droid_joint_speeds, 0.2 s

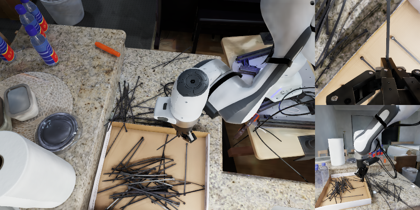R joints 8 8 19 -129 -4 136 1, 481 236 103, -1 0 -100, -48 88 1, 4. Camera 586 486 841, -5 -45 -89, -99 12 -1

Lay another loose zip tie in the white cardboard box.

[0.07, 0.06, 0.12, 0.07, -0.06, -0.01, -0.52, 1.00]
